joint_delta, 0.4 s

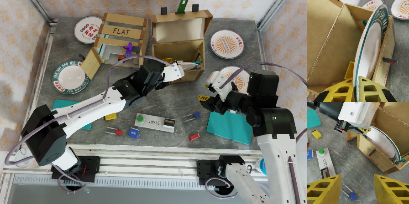R joints 1 56 58 -51 -39 -42, 248 -191 253, 48 65 -59, 83 -55 7, 43. L joints -46 103 73 -1 -12 34, 373 -68 190, 71 -50 -50, -70 -46 -55, 5. Camera 10 -29 844, 32 2 -95, 3 -100 -1

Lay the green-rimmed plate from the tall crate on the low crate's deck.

R494486495502519516499 L487444478540473551495
